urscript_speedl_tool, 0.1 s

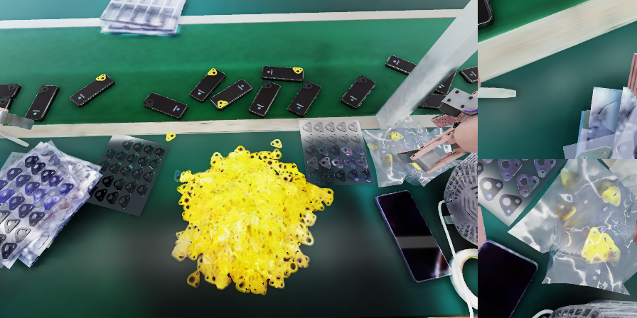R 307 361 211, -1 94 33, 73 -22 65, 81. L -467 411 294, 22 93 28, 93 -11 -35, 81. Camera 497, -1 90 44, 100 1 0

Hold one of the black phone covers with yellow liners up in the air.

speedl(in_tool([0.000, 0.000, 0.000, 0.00, 0.00, 0.00]), a=5) # right
rq_move(2) # right
speedl(in_tool([0.183, 0.016, 0.164, -0.21, 0.22, 0.49]), a=5) # left
rq_move(0) # left
